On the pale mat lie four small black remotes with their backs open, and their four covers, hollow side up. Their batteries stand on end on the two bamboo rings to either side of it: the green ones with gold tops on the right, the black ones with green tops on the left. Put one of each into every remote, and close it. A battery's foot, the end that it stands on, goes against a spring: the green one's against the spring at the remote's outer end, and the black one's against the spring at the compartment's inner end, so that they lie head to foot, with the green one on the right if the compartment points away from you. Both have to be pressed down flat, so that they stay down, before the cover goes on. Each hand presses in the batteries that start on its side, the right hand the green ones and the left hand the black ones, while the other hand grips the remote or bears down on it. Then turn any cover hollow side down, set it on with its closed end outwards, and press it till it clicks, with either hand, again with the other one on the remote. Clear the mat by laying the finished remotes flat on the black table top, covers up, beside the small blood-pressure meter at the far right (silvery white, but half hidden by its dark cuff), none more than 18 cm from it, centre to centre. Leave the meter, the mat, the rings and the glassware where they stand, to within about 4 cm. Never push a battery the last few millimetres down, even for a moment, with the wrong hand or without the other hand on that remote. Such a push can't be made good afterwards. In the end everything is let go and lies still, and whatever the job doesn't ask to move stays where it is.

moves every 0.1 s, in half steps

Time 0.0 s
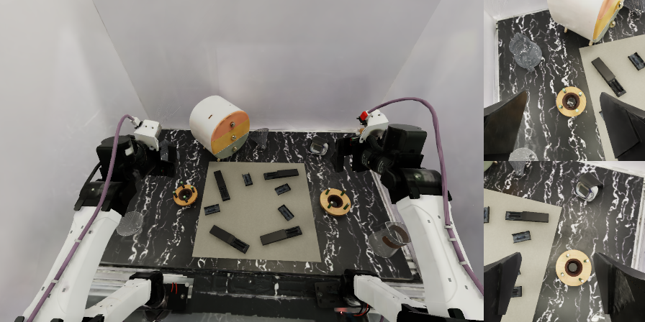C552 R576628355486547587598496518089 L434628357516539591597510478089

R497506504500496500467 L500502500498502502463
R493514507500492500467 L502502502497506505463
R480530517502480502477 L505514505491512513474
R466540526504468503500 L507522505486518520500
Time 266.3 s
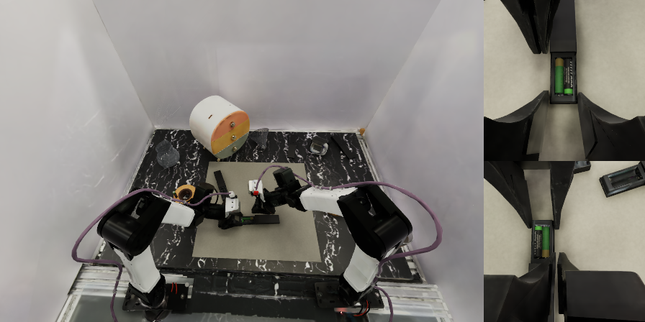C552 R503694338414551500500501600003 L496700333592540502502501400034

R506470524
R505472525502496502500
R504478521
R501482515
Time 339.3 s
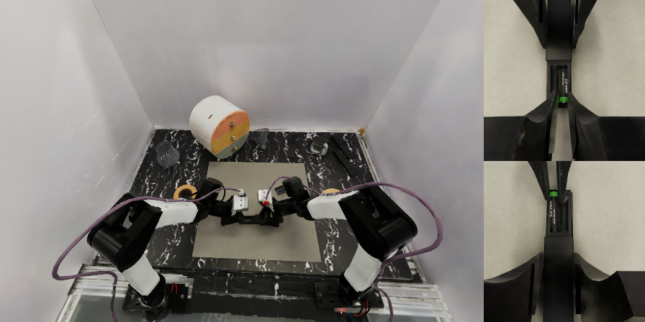C552 R511701332414550500500501600034 L498697332585552501501501400009

L515520497
L515520497
L513520496
L513520496
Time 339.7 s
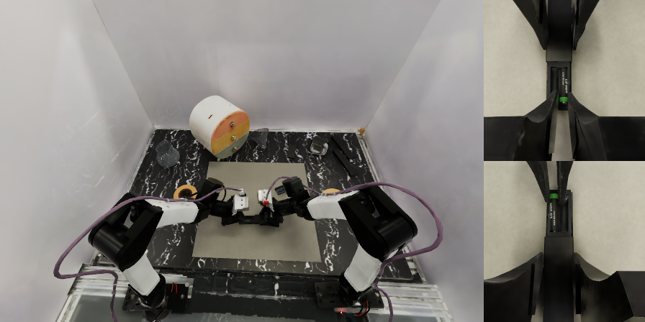C552 R511701332414550500500501600034 L498697332585552501502500400010

L513520496
L511520496
L511516496
L507514493
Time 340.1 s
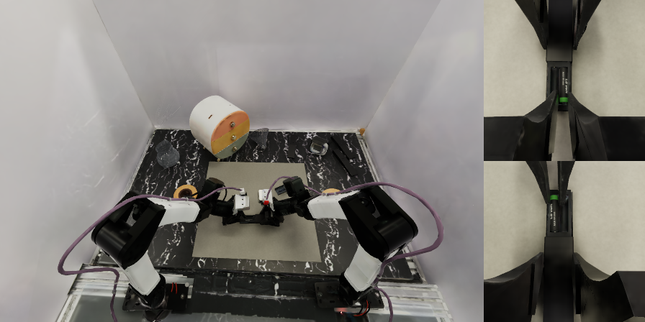C552 R511701333414550500501501600034 L499698333585552501502499400010

R496500497 L506514491
R497500495 L506514491
R497500495 L506514491498504502507
R496500497 L506512491498504502507
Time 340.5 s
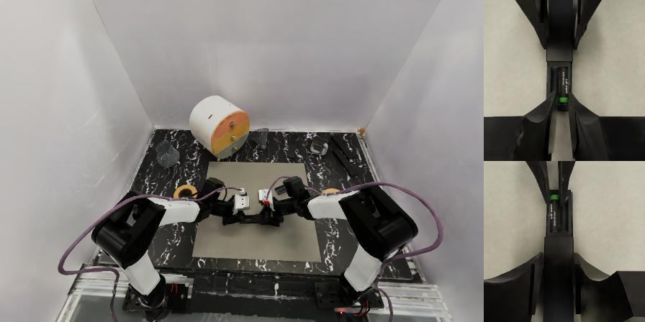C552 R511701333414550500501501600034 L499698333586552501502500400013

R496500497 L506514491498504502506
R496500497 L502514488
R496500497 L498514491
L496514491
L499498494500500500500
L500482498504500499500
L502468500509500496500
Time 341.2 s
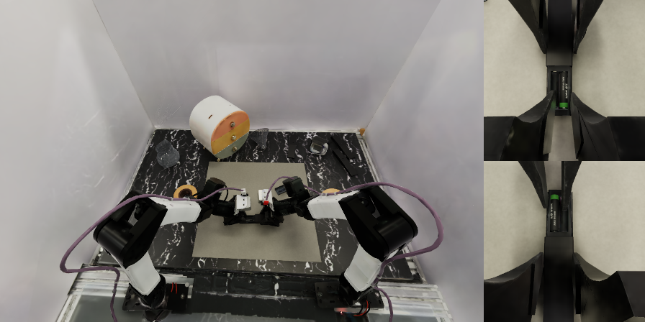C552 R511701333414551500501500600034 L500698333586552501501500400016

L504456503511500494500
L504462503511500494500
R507502504 L496470507509498496500
R511504504 L494478511507496497500
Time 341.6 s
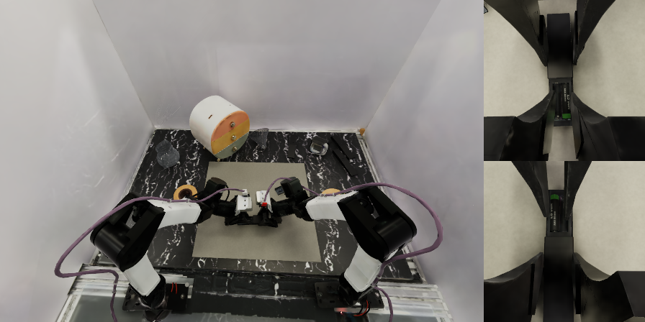C552 R509700332413550499498499600034 L502696332586551500499502400016

R510504502 L492482509505496497500
R508504502 L492482509505496497500
R508504502 L492482509505496497500
R504504499 L492482509505498497500
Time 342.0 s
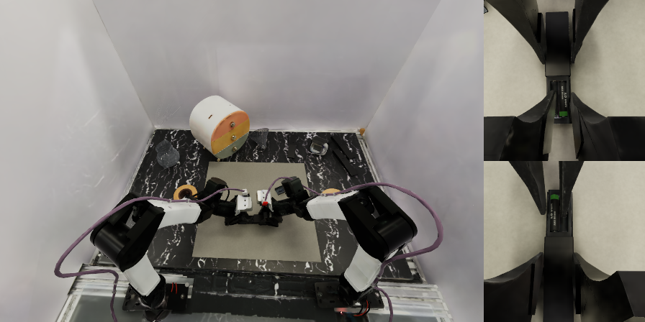C552 R510700333413550500499500600034 L502695332586550500499502400016

R503502496 L492482509505498497500
R501504496 L493486507
R501504496 L495494503
R501504496 L494502501
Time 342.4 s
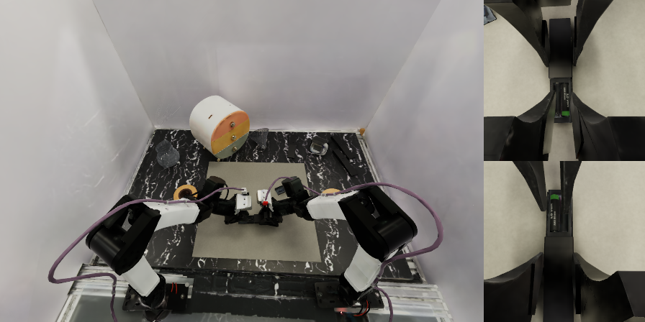C552 R510700333413550500499500600034 L502693333587549502499505400016

R501504496 L494506499
R501504496 L496506499
R501504496
R501504496
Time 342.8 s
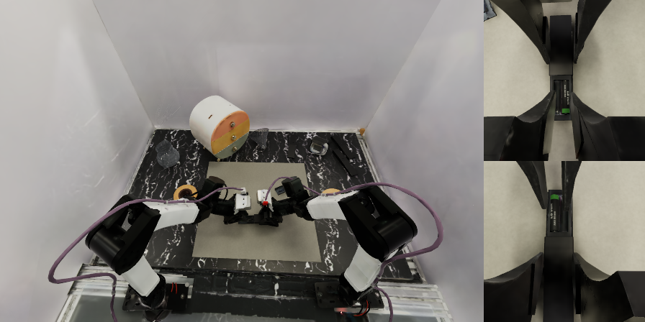C552 R510700333413550500499500600034 L501693333587549502500504400016

R501504496
R503502496
R503504496 L502502498500500500491
R501502496 L502502498500500500491
L501510496498500502494
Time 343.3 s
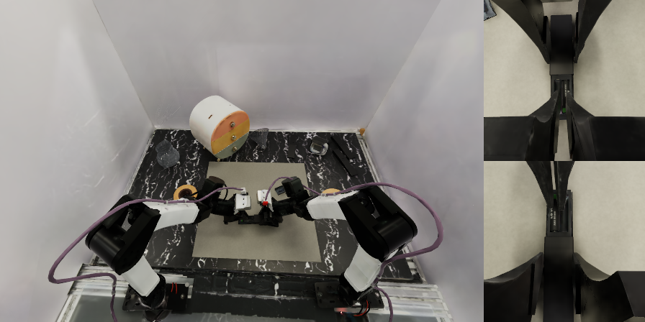C552 R510701332413550499499500600034 L501693333587549502500504400004

L499518496495500503500
L497530493493500507500
L496542489490500508500
L496546489488500508500
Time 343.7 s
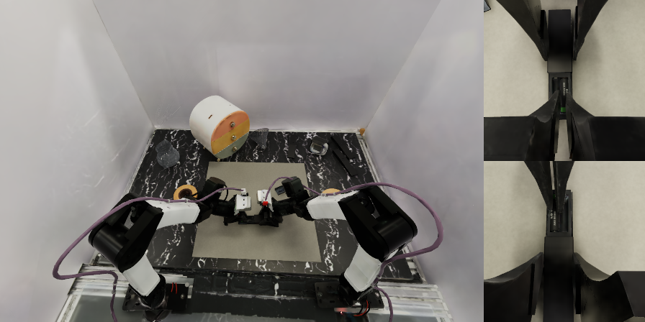C552 R510701332413550499499500600034 L501696332586551501500501400004

L496544489490500508500
L495530493493500507500
L497524495495500505500
L495524495495500505500
L495524495495500505500
L497524495495500505500
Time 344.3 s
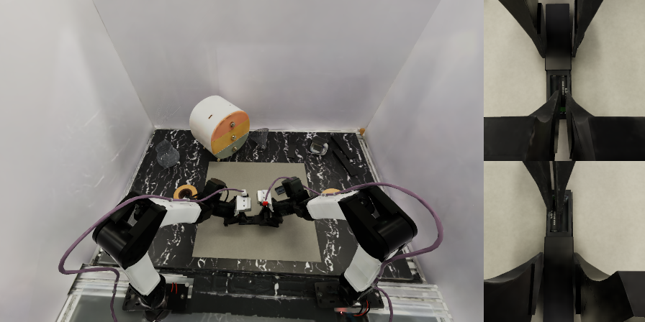C552 R510701332414550499499501600034 L501697332586551499499500400004

L497524495495500507500
L498508498499498504500
L497492504505496503500
L498474510510496500500
L497456516515496497500
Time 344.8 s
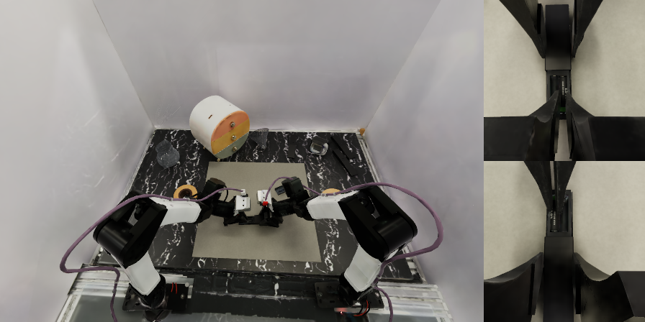C552 R510701332414550499499501600034 L501697332587550499499499400004

L488452518514496493500
L478450518513496488500
L473460513509498487500
L472468507505500487500
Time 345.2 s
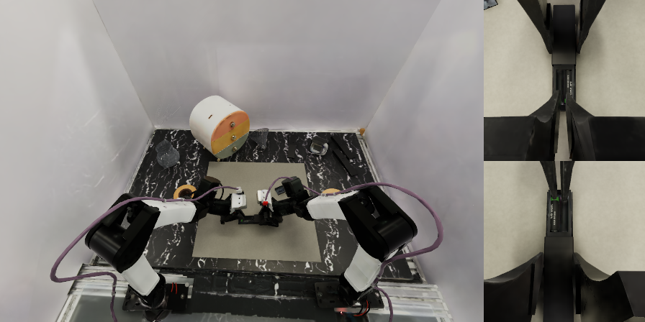C552 R510701332413550499499500600034 L497695334587549503502502400004

L481470502503502486500
L488468498503504486500
L490470498503506486500
L490472498503506486500
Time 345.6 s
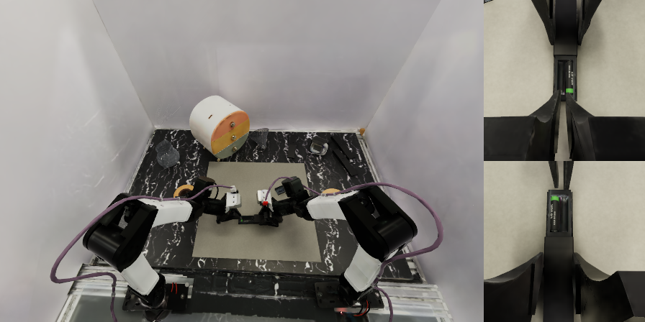C552 R510701332413550499499500600034 L494695334589546502502500400004

L490476498502506488500
L493480495502504490500
L497480493504504493500
L501480494504504493500
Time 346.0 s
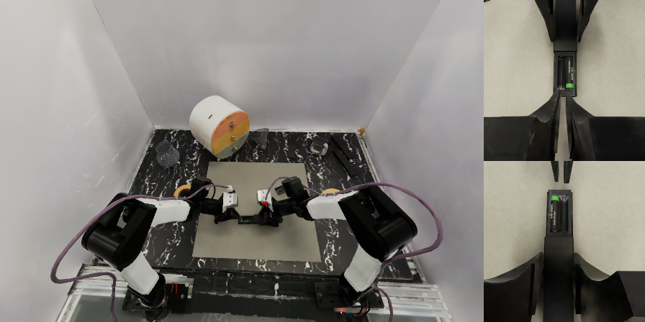C552 R510701332413550499499500600034 L492695334590544501502499400004

L502478498504504493500
L504476501505504493500
L504478501505502493500
L504480501505502495500
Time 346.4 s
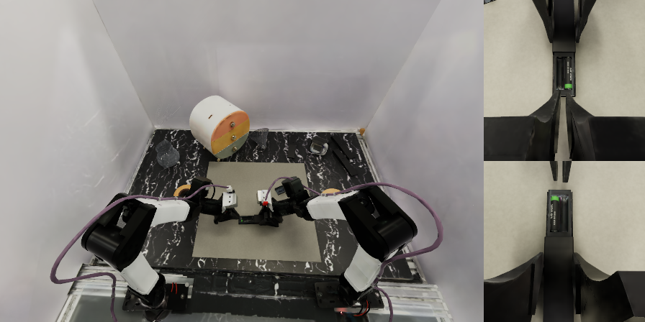C552 R510701332413550499499500600034 L492694334590543501501499400004

L504482501505502495500
L502486502
L502492502
hold
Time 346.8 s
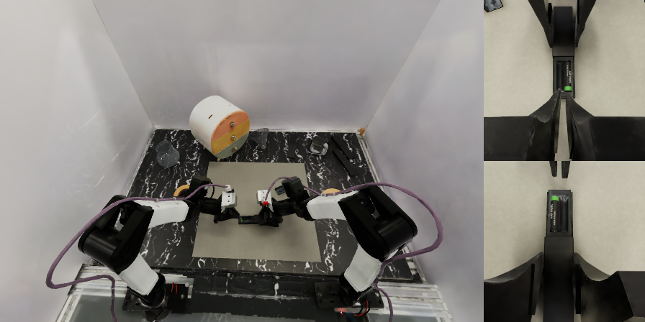C552 R510701332413550499499500600034 L493692334591542500500501400004

hold
hold
R502484500500500500527
R502468500500500500527
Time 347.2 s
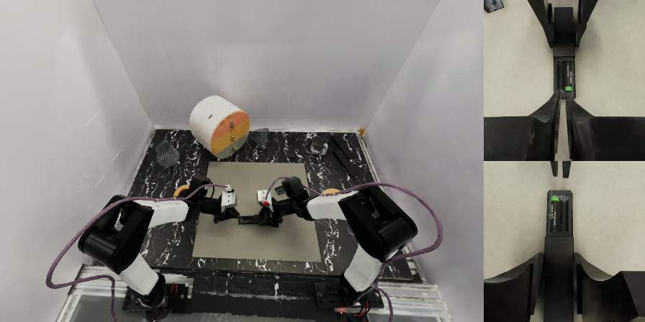C552 R510700332414550499499501600047 L493692334591541500500501400004

R500470500500500500524 L500502500500500500540
R500476502 L502502500500500500540
R499490506 L502502498500500500540
R499496506 L505504497500500500515
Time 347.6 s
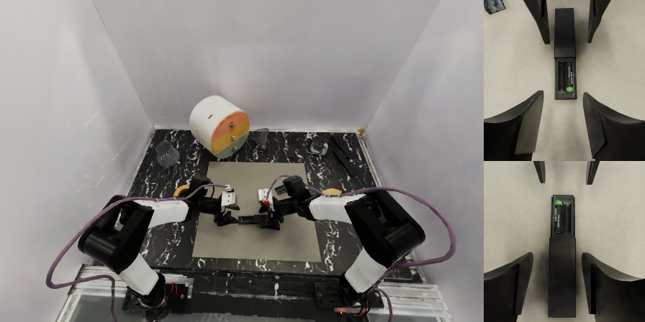C552 R511697331413550499499500600060 L493691334591541501500502400051

R498496508 L505506495498500500510
R496494507 L505506495
R496494509 L505508497
R496494509 L505510495
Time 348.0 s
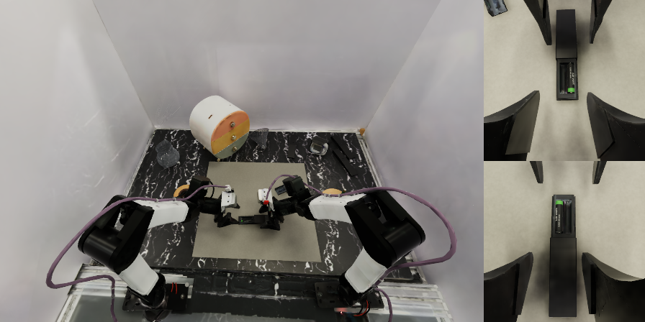C552 R511697331414550499499501600060 L493691334592540501500503400056

R502488511 L507516495
R507486507 L507522493494498501500
R521474506501502496500 L507530493494498501500
R533464509502502492500 L508538491492498500500
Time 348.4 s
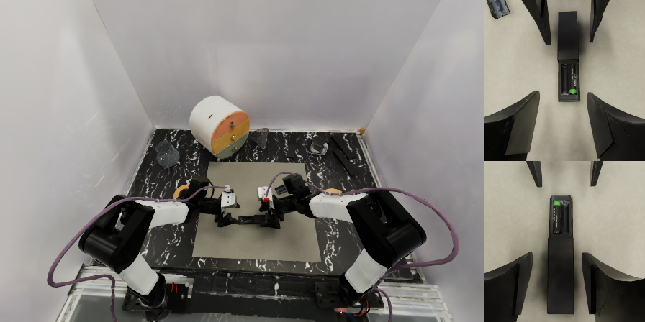C552 R511696332414551499500502600060 L493691335592539503501505400056

R557456513503500484500 L510544492491498502500
R574458517505498474500 L510544492491500502500
R566480507501498476500 L509534494493500503500
R577500501498498467500 L507530495493498503500
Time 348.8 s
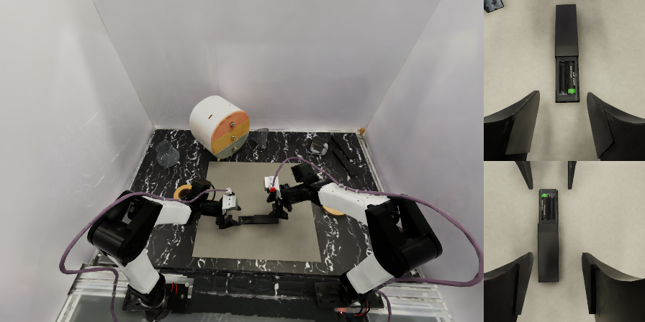C552 R519686337417556501501500600060 L494696335592539502500504400056

R588514497496498458500 L507528493493498503500
R591512504498498457500 L505530493493498503500
R600508512501498453494 L505530493491498504500
R605512506498496451494 L504528493491498504500
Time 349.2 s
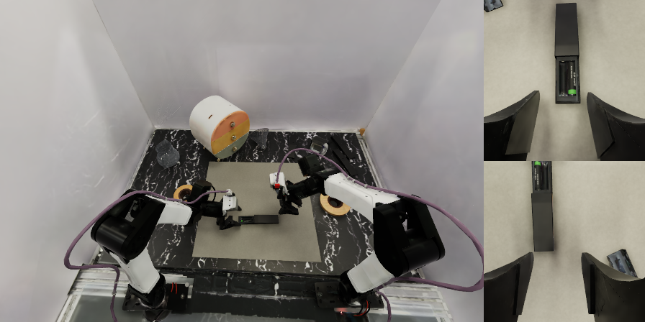C552 R529684340427568503502499600057 L495697335592538502501505400056

R601516504495496452500 L504524493493498505500
R607518505494496450500 L504522493493498505500
R610520501494496450500 L504524493491498504500
R604520500493496452500 L504524493491498504500
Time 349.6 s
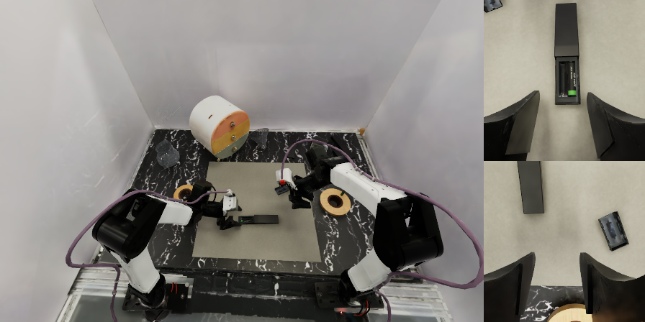C552 R542683343441581504503498600054 L495698334592538502500504400056

R607516503494494450500 L502522492493498505500
R609512505492494447500 L500512498495498503500
R605512506491494451500 L500504502
R609510505492496449500 L499502504
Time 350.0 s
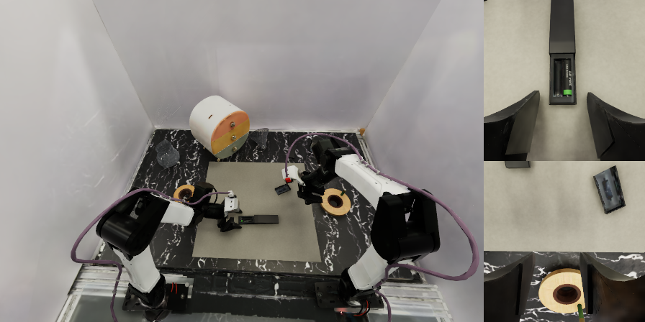C552 R555682347457590504502497600054 L495700333592539501501501400056

R613510504492496449500
R606508503491496451500
R609506505491496451500
R611504506492494449500
